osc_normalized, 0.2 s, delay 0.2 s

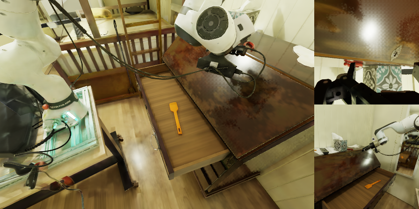R 773 -247 399, 77 37 -53, -44 90 -2, 88. Camera 253 -628 667, 25 65 -72, 90 -44 -8

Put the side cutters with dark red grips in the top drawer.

[0.098, -0.003, 0.048, 0.008, -0.022, -0.036, -1.00]
